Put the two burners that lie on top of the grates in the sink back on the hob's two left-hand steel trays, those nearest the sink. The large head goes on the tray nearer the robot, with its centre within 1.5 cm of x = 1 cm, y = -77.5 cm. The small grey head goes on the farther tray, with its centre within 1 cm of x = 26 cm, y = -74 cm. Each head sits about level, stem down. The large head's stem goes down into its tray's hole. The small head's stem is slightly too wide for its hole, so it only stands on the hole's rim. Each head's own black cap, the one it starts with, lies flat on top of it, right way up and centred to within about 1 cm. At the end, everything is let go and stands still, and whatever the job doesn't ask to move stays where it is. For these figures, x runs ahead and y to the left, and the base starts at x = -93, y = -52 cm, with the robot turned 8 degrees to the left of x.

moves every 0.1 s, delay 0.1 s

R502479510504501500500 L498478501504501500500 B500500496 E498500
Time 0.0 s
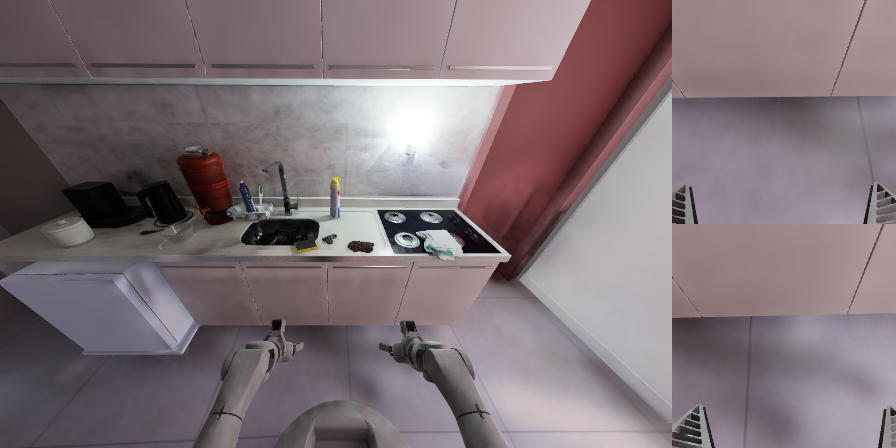C533 R561716348497587550600503500119e553609231 L448715349500586550600501499119e438609229 E500533

R503459520507502499500 L496457501507503499500
R504450524509503499500 L495449498508504499500
R503450523509503499500 L494449496508503499500
R505451522508502499500 L496449496508503499500
R505450523508502499500 L496449497508504499500
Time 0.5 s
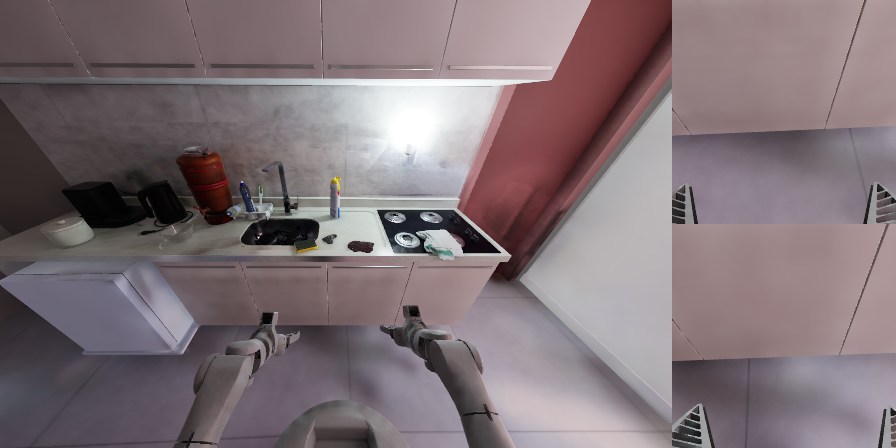C533 R562696358499580560600503497119e551609229 L446693351503579561600500495119e434606219 E500533

R505450524509503498500 L496449497508504499500
R505449525509503498500 L496449497509504499500
R503449524509502499500 L497449497509504499500
R504448525509502499500 L497447499509504499500
R504447526509503499500 L497446500509504499500
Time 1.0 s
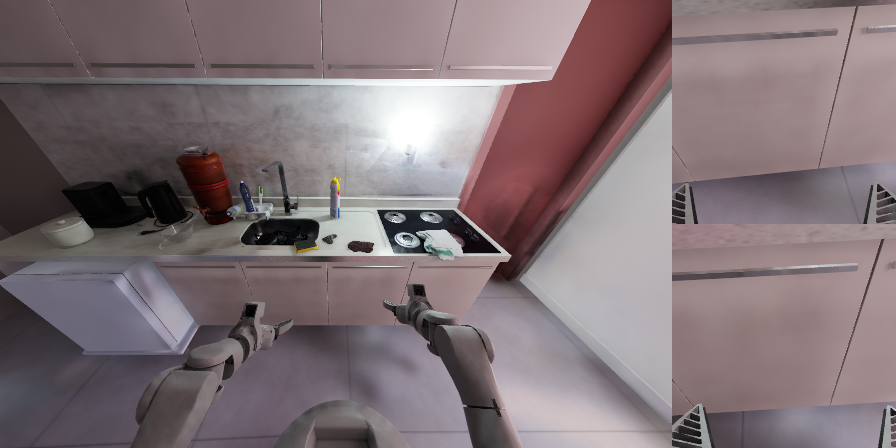C533 R564671370504570571600501494119e549608230 L443667350508569572599501489119e428600207 E500533

R503447526510503499500 L497446500509504499500
R503447526510503499500 L498446499509504499500
R503447526509502499500 L498446499509504499500
R502462519506501499500 L500468499505502499500
R502478511504501499500 L502489500
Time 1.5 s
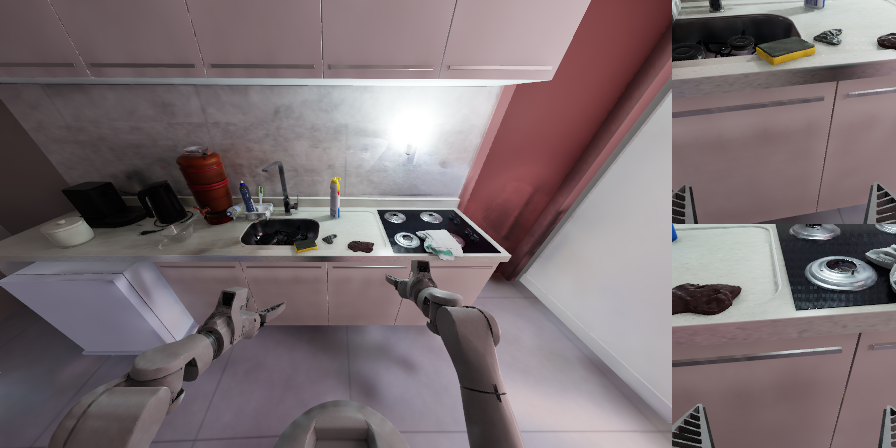C533 R566647382508558581599501490119e547608235 L441641351513557581599502483119e425595199 E500533

R501488505 L503499500
R501490505 L503500499
R501490505502501500500 L502499500
R501491504e504501501
R501492504e505501501
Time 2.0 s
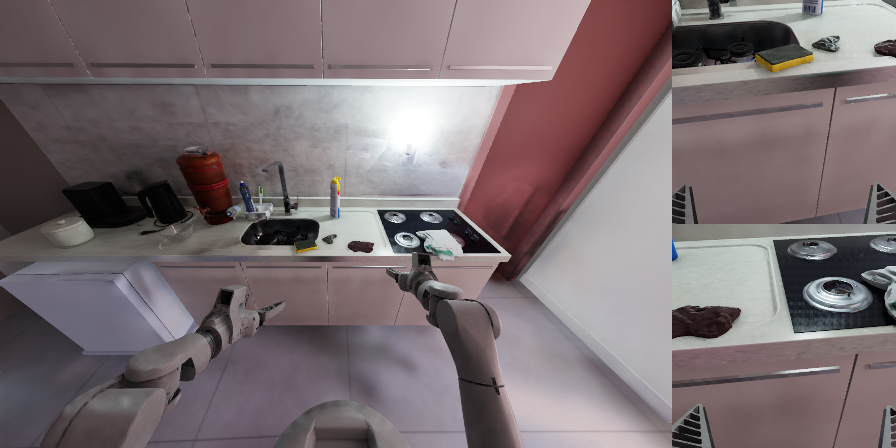C533 R566642384509556582599501489119e546608237 L441640351513557581599502483119e425594198 E500533

R500492504502500499500
R499493503
R499493503
R501494502
R500495502
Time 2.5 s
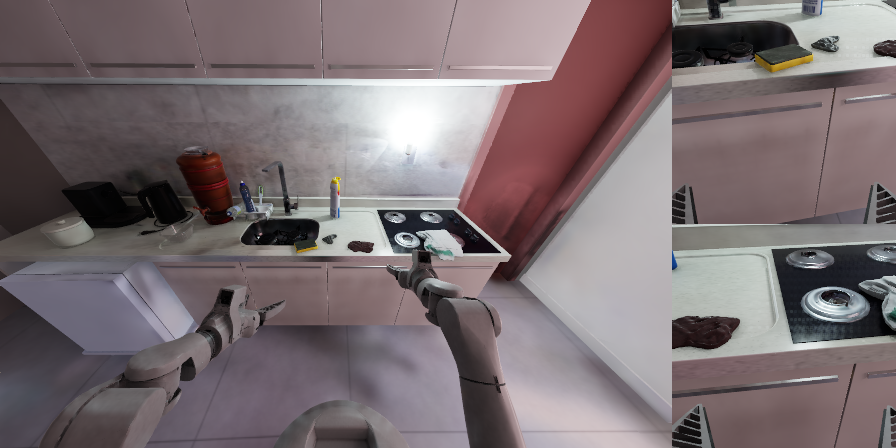C533 R567639386509554583599501488119e547608238 L441640351513557581599501483119e425594198 E500533

R500495502
R501495502501500500500
R501495502
R500495502
R500495502
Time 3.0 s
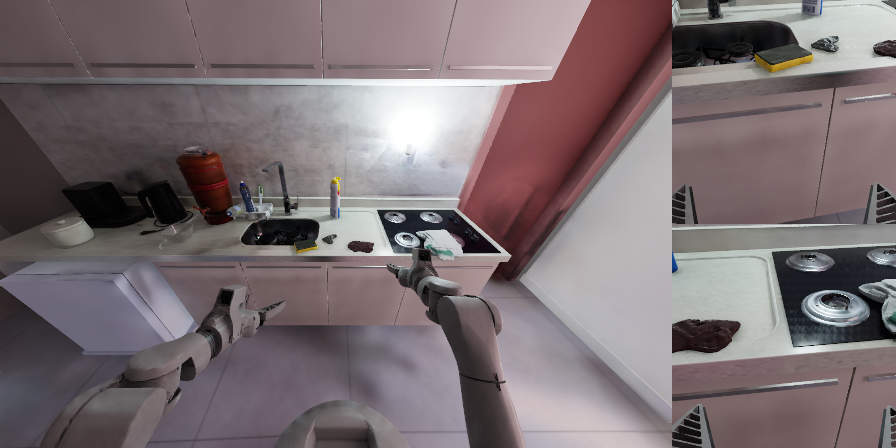C533 R567638386509554584599501488119e547608238 L441640351514557581598501483119e425594198 E500533

R500495502501500500500
R500496502
R500496502501501500500
R501495503
R500495503e506501500
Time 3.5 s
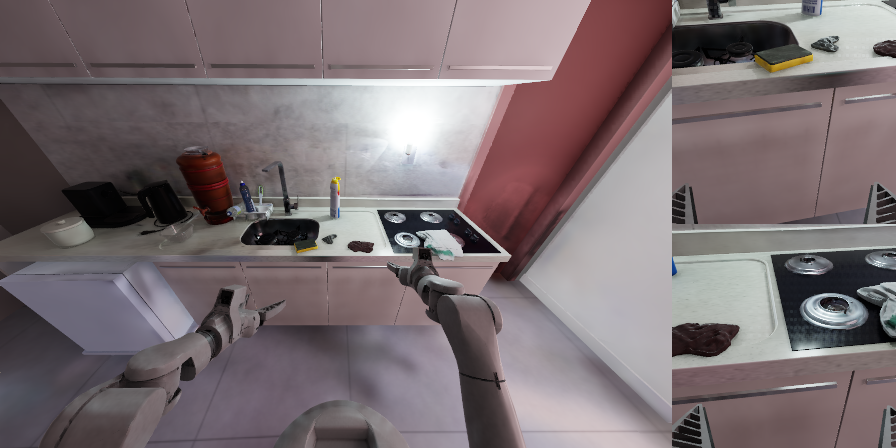C533 R567637387510553584599501488119e547609239 L441640351514557581598501483119e425594198 E500533

R500495502502500500500e507502499
R501496501
hold
hold
hold
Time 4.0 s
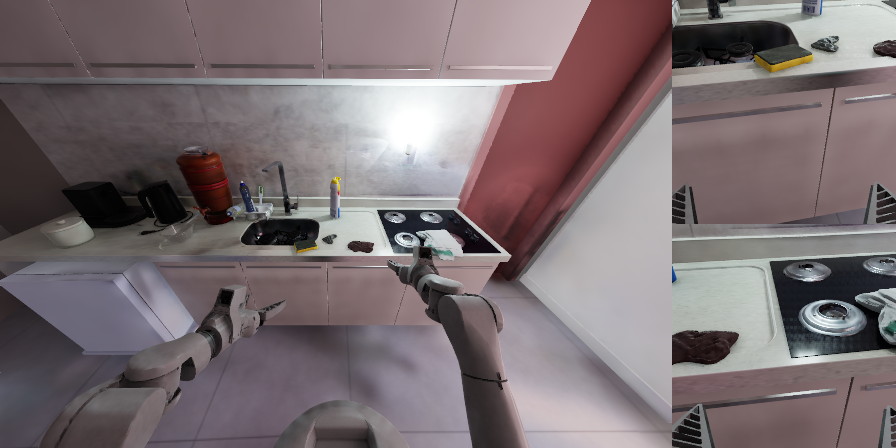C533 R567635388510552585599501487119e548609239 L441640351514557581598501483119e425594199 E500533

hold
B505501502
B510502503
B515503503
B519504503
B521505503
B521505503
B522505503
B522506504
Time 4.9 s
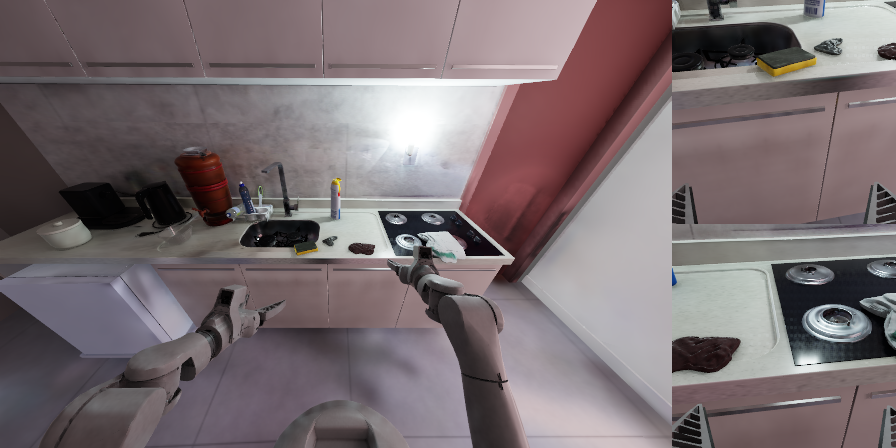C533 R563632388510552585599501488119e545606239 L437637350513557581599501483119e421592198 E500533

B522506504
B522506504
B522506504
B522505504
B522505504
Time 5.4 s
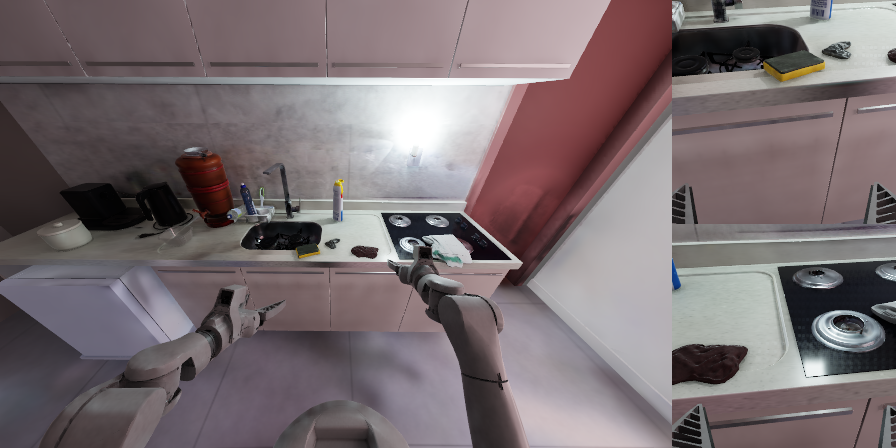C533 R568635388510552585599501487119e549609239 L442639351514557581598501483119e426594199 E500533

B522505504
B522506504
B522506504
B522506504
B522506504
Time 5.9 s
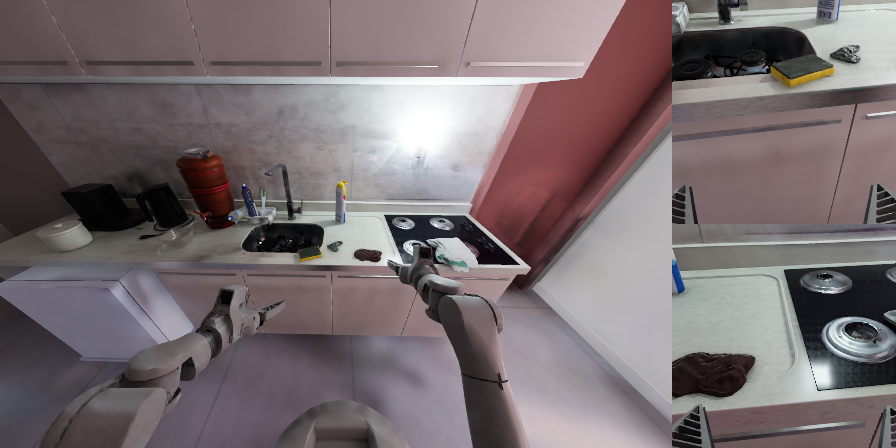C533 R568634387511552585599501487119e548608238 L442639352514557581598501482119e424594199 E500533

B522505503
B522505503
B522505504
B522506504
B522506504
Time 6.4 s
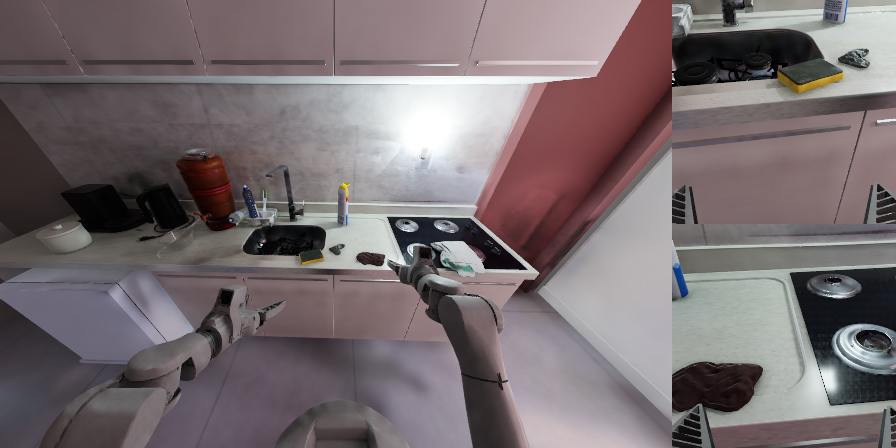C533 R571631388511552585599501486119e551605239 L445635353514557581598501482119e427590201 E500533

B522506504
B522506504
B522505504
B522505504
B522505504
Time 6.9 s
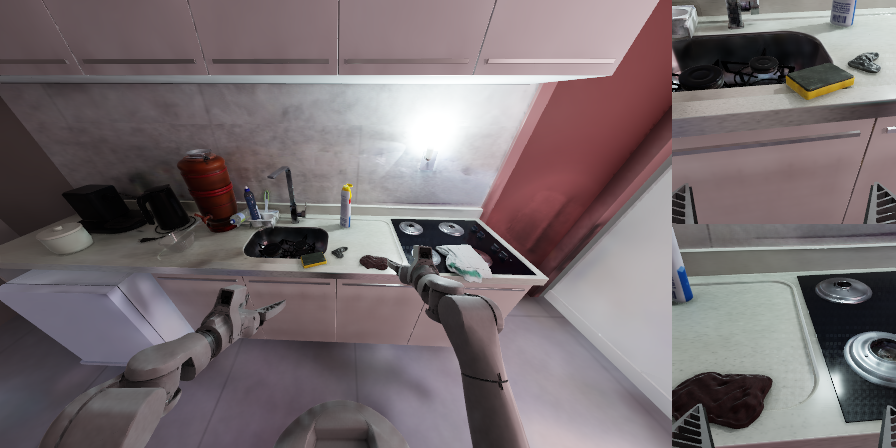C533 R567634387510552585599501487119e548607238 L441638350514557581598501483119e424593198 E500533

B522505504
B522506504
B522506503
B522506503
B522506504
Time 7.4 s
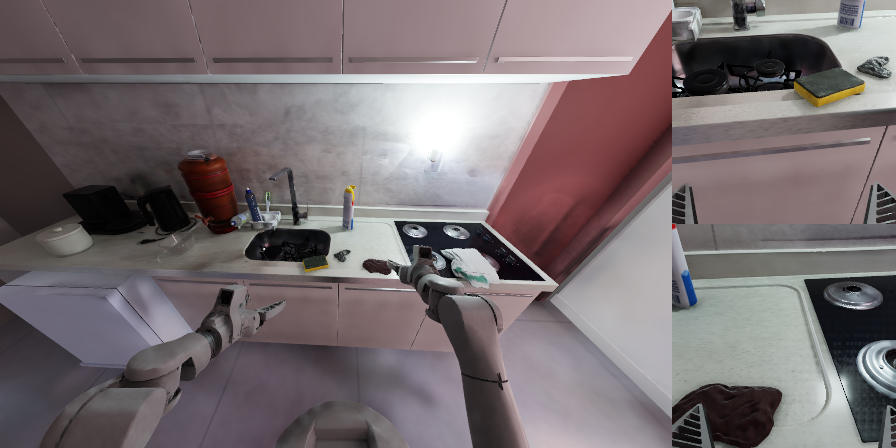C533 R566637386510552585599501487119e547611237 L440642349514557581598501483119e423597197 E500533

B522505504
B522505504
B522505504
B522505504
B522506504
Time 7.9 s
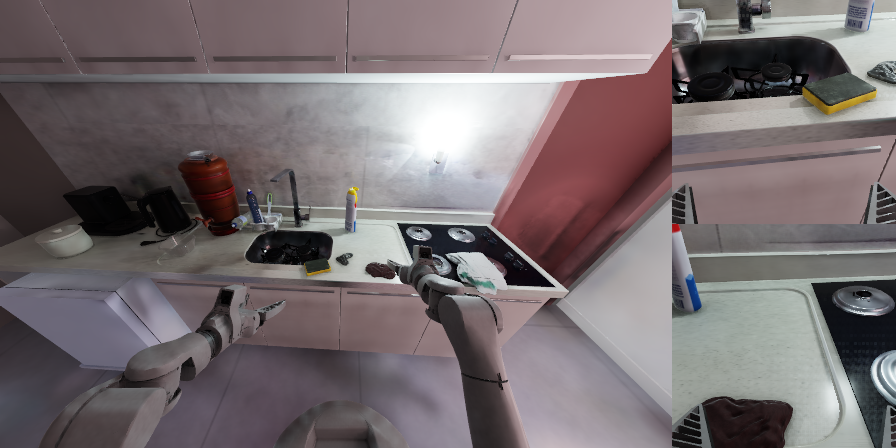C533 R567635386510552585599501487119e549609237 L441639349514557581598501483119e425594197 E500533

B522506504
B522506504
B522505504
B522505504
B522505504
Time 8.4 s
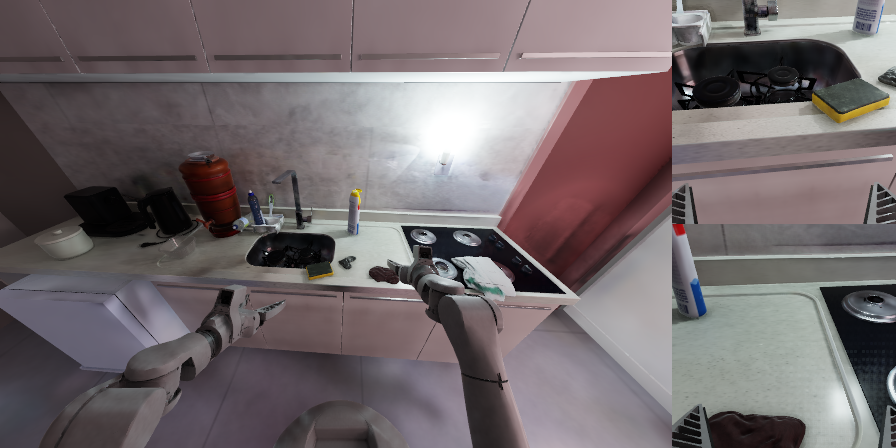C533 R567634387511552585599501487119e548607238 L441638351514557581598501482119e424593199 E500533

B522505503
B523506503
B523506504
B523506504
B522506504
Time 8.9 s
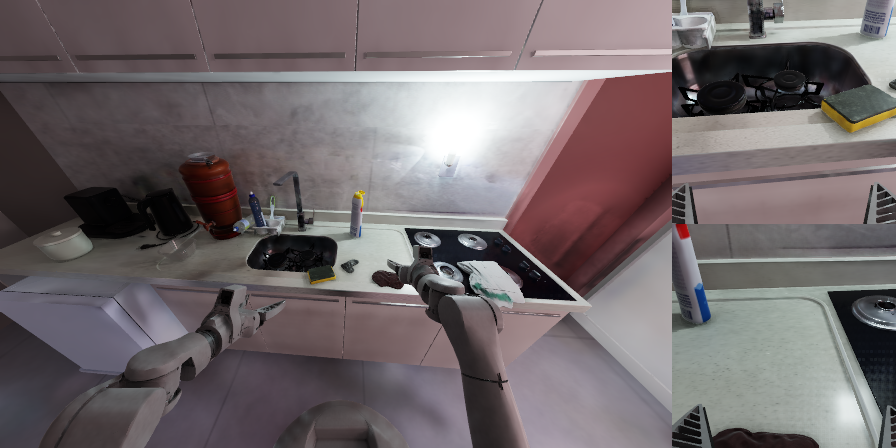C533 R569633387511552585599501486119e549607238 L443638351514557581598501482119e425593199 E500533

B522505504
B522505504
B522505504
B522505504
B522505504
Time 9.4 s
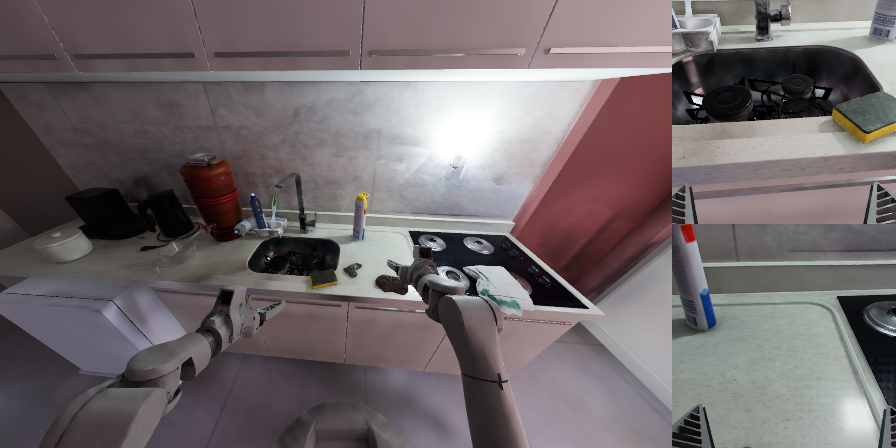C533 R567635387510552585599501487119e549609238 L442639350514557581598501483119e425594198 E500533

B522506504
B522506504
B522506504
B522505504
B522505503
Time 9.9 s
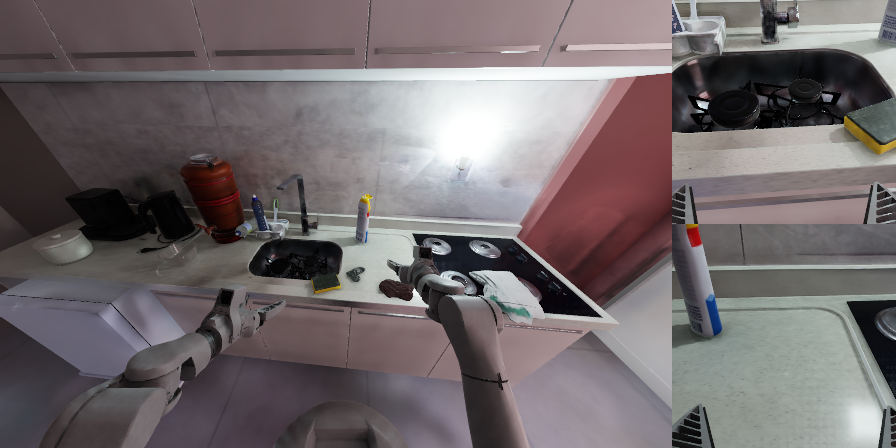C533 R570633387509552585599501488119e553607237 L445637349513557581599501484119e430592196 E500533

B522505504
B522505504
B522505504
B523505504
B523506504
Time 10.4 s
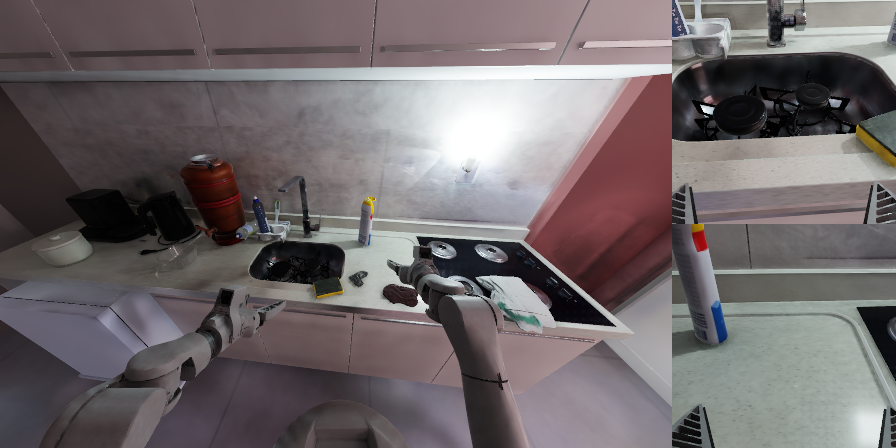C533 R567635388511552585599501487119e548609239 L441639352514557581598501482119e424594199 E500533

B523506504
B522506503
B522505503
B522505504
B522505504
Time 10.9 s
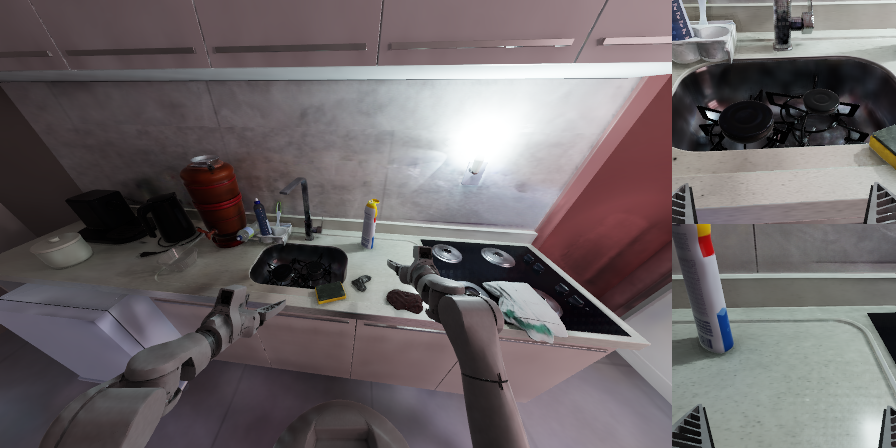C533 R567636386512552585599501486119e546609237 L441640351515557581598501481119e421595199 E500533

B522505504
B522505504
B522506504
B522506504
B522506504
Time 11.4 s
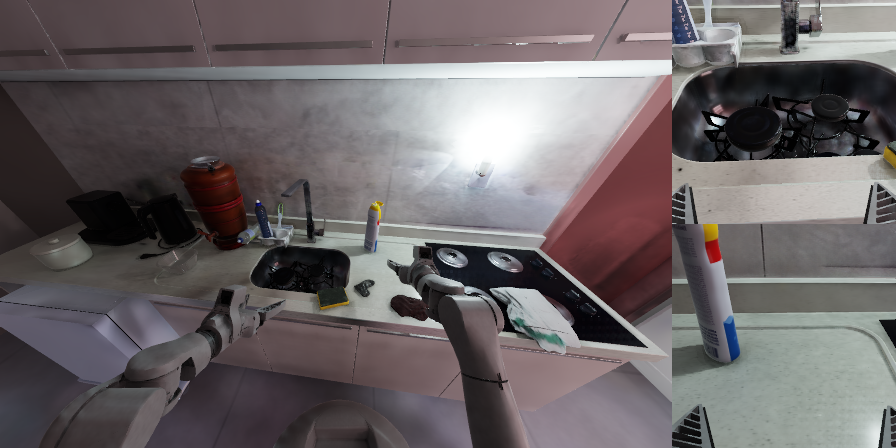C533 R568634389510552585599501487119e549608240 L442638352514557581598501483119e426593200 E500533

B522505504
B522505504
B522505503
B523505504
B523505504
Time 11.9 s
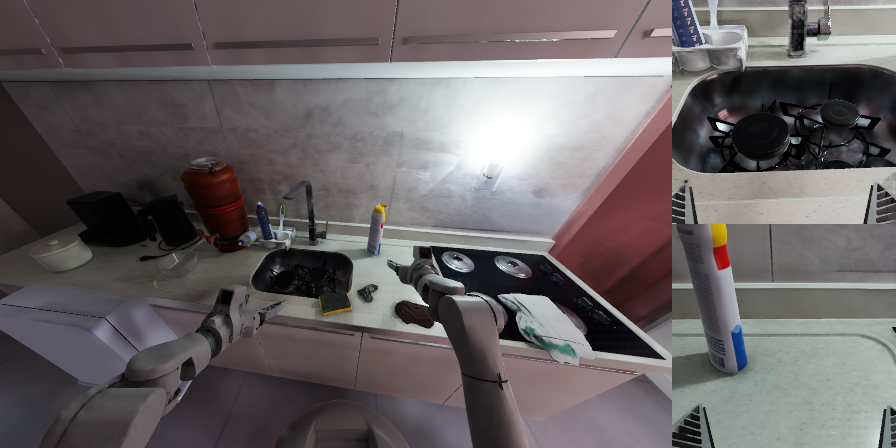C533 R568636387510552585599501488119e550609238 L442640350513557581599501483119e427595197 E500533

B523505504
B522505504
B522505504
B522506504
B522506504
